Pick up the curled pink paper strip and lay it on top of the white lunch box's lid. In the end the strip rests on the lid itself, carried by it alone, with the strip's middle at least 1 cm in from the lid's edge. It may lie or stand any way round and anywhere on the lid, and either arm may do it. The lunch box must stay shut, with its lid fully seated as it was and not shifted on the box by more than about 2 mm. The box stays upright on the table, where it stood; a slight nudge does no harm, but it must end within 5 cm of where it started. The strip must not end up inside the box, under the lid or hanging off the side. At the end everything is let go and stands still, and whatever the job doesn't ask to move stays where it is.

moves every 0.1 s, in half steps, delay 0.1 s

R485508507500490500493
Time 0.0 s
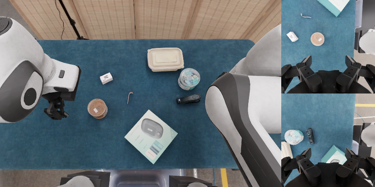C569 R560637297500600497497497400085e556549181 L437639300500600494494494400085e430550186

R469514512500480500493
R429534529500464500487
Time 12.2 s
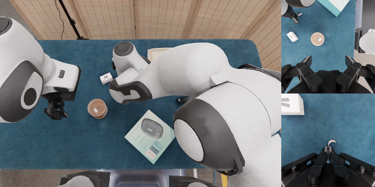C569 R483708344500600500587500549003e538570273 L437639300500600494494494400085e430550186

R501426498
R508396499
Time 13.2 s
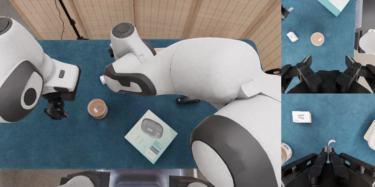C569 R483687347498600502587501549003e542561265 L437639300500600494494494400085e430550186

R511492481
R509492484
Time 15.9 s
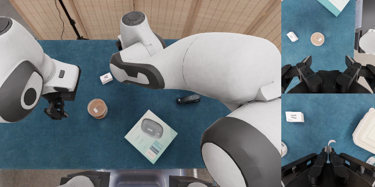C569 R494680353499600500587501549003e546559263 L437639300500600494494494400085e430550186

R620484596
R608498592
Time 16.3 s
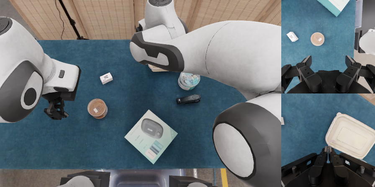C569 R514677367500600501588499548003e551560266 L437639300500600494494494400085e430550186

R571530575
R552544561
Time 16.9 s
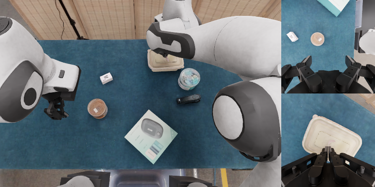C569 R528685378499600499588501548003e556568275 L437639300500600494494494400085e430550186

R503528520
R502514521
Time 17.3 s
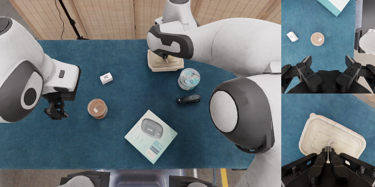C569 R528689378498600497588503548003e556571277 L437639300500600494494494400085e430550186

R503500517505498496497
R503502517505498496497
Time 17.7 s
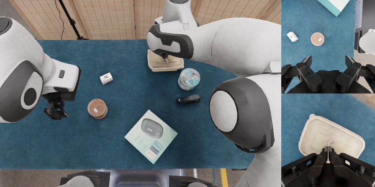C569 R528689379499600498587502548003e556571278 L437639300500600494494494400085e430550186

R500504510
R501502506
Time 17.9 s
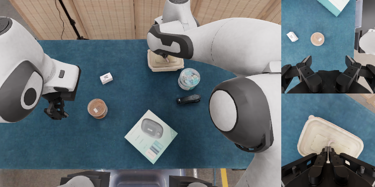C569 R528689380499600499587501549003e556571278 L437639300500600494494494400085e430550186

hold
hold
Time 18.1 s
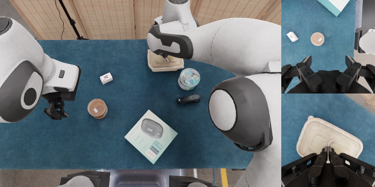C569 R528690380500600500587501549003e556572278 L437639300500600494494494400085e430550186

hold
hold
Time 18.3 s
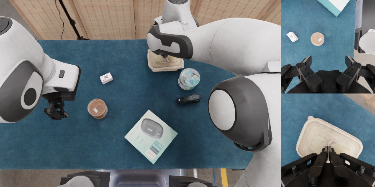C569 R528690380500600500587500550003e556572278 L437639300500600494494494400085e430550186

hold
hold
R500500497500502500540
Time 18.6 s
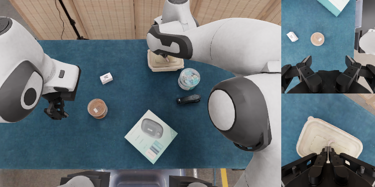C569 R528690380500600500587500549003e555572278 L437639300500600494494494400085e430550186

R500498497500502500540
R500494497500502500538
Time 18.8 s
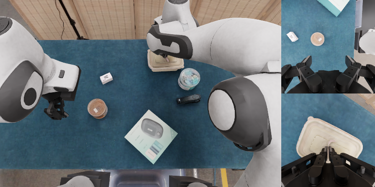C569 R528690380500600500587500549009e555572278 L437639300500600494494494400085e430550186

R500488497500500500529
R500472497500500500520
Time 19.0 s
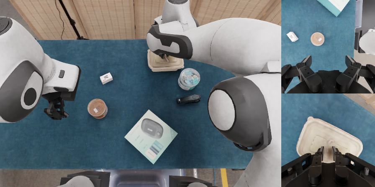C569 R528690380500600500587500548026e555572278 L437639300500600494494494400085e430550186

R500458497500500500512
R501436496
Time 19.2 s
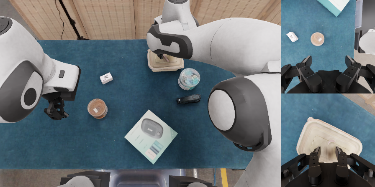C569 R528689381500600500587500548039e555572278 L437639300500600494494494400085e430550186

R500418490
R501404486
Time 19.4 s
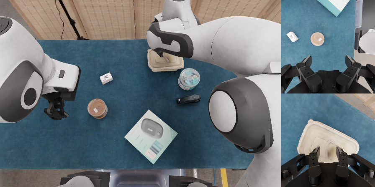C569 R528685382500600502588499548042e555570277 L437639300500600494494494400085e430550186

R499394482494500501500
R495410479493500502500
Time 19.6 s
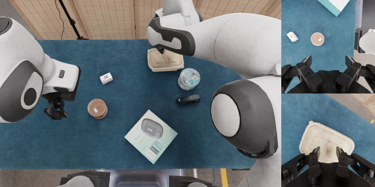C569 R529679383501600503588498548042e555568275 L437639300500600494494494400085e430550186

R494428478492500504500
R494458478492498504500
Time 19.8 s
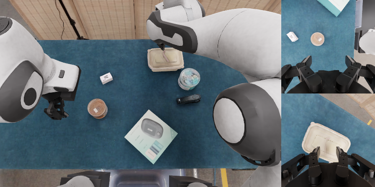C569 R529672383502600503588497548042e555566273 L437639300500600494494494400085e430550186

R494478478492498504500
R494492478492498504500
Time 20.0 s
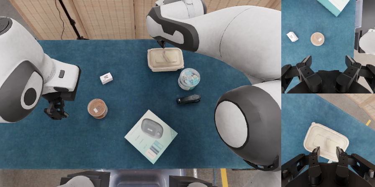C569 R529669383502600503588497548042e555565272 L437639300500600494494494400085e430550186

R494494478492498504500
R494494478492498504500
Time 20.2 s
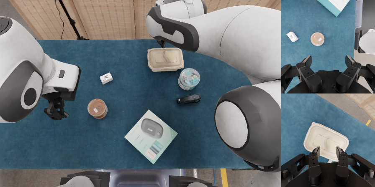C569 R529669383502600503588497548042e555565272 L437639300500600494494494400085e430550186

R494494478492498504500
R496494482494498505500
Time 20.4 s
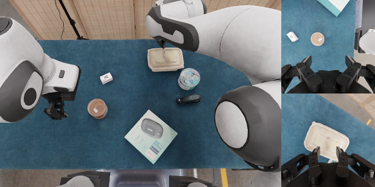C569 R529669382502600503588497548042e555565272 L437639300500600494494494400085e430550186

R498492489496498505500
R502492494
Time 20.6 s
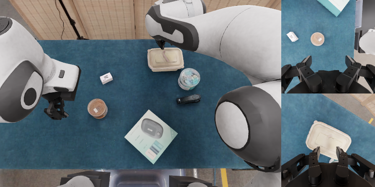C569 R528669381501600500588499548042e555565272 L437639300500600494494494400085e430550186

R505496496
R502500497
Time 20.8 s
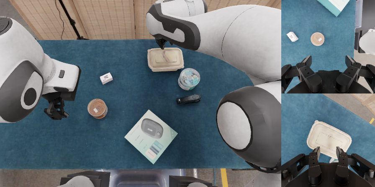C569 R528668381500600500588500548042e555564271 L437639300500600494494494400085e430550186

hold
R498504496
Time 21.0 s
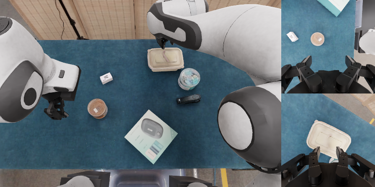C569 R528668381500600500588500548042e556564271 L437639300500600494494494400085e430550186

R498504496
hold
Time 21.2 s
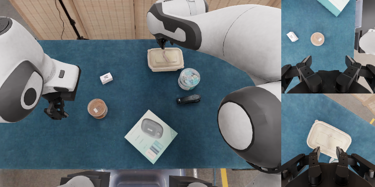C569 R528668380500600500587500549042e556564271 L437639300500600494494494400085e430550186

hold
hold
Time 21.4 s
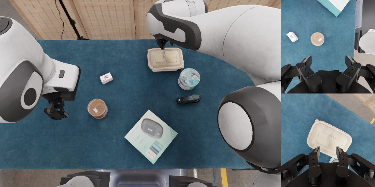C569 R528668380500600499587501549042e556564271 L437639300500600494494494400085e430550186

hold
hold
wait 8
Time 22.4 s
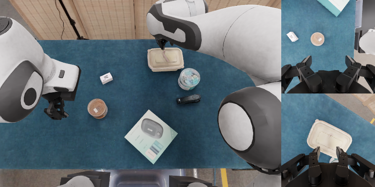C569 R528668380500600500587500549042e556564271 L437639300500600494494494400085e430550186

hold
hold
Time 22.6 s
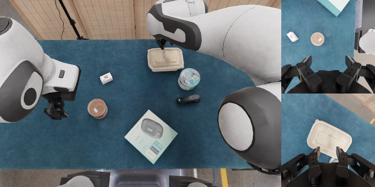C569 R528668380500600500587500549042e556564271 L437639300500600494494494400085e430550186

hold
hold
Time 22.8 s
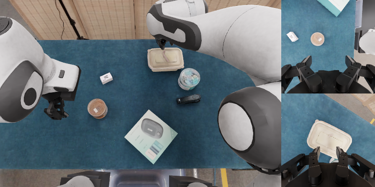C569 R528668380500600500587500549042e556564271 L437639300500600494494494400085e430550186

hold
hold
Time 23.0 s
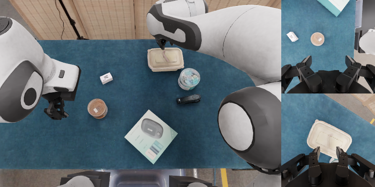C569 R528668380500600500587500549042e556564271 L437639300500600494494494400085e430550186

hold
hold
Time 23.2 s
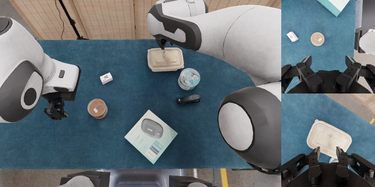C569 R528668380500600500587500549042e556564271 L437639300500600494494494400085e430550186

done
